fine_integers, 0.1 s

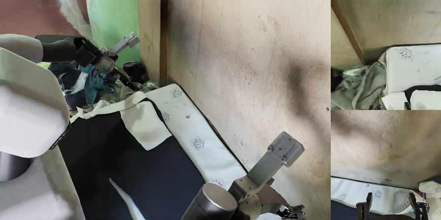R 463 -219 380, 80 12 -59, 15 -99 0, 70. L 448 564 65, 59 0 -81, 0 -100 0, 61. Camera 66 -481 1048, 31 62 -72, 89 -45 0
46320,-21885,37956,-27312,-2141,-13956,7040,44792,56400,6529,-29830,-48,-9802,6123

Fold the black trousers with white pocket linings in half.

46320,-21885,37956,-27312,-2141,-13956,7040,44834,56676,5878,-29676,75,-10325,6046
